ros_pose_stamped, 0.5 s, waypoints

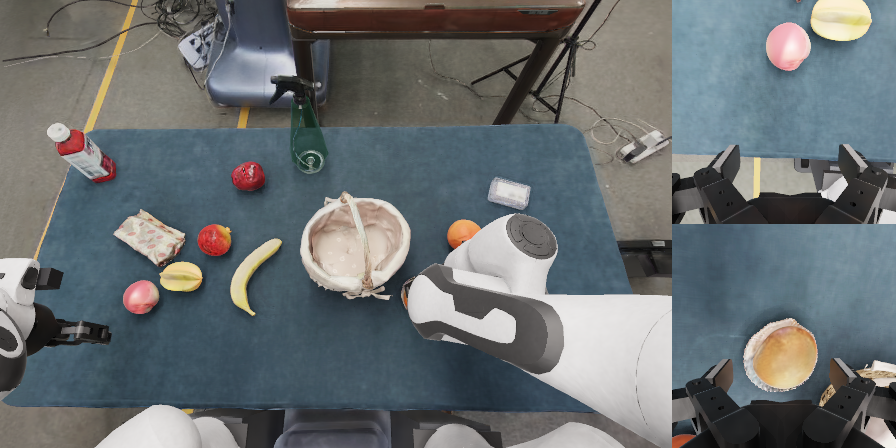R 316 -207 76, -1 19 -98, -13 97 19, 85. L 198 423 203, -1 0 -100, 6 -100 0, 85. Camera 138 -35 852, 39 4 -92, 2 -100 -3
right_pose: {position: {x: 0.3157, y: -0.2074, z: 0.0756}, orientation: {x: 0.064, y: -0.993, z: -0.095, w: 0.001}}
right_gripper: {position: 0.0848}
left_pose: {position: {x: 0.1981, y: 0.4226, z: 0.2027}, orientation: {x: 0.999, y: 0.032, z: -0.003, w: 0.001}}
left_gripper: {position: 0.0850}

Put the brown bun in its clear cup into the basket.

right_pose: {position: {x: 0.3127, y: -0.2074, z: 0.0745}, orientation: {x: 0.063, y: -0.993, z: -0.096, w: 0.003}}
right_gripper: {position: 0.0850}
left_pose: {position: {x: 0.1981, y: 0.4224, z: 0.2029}, orientation: {x: 0.999, y: 0.032, z: -0.003, w: 0.001}}
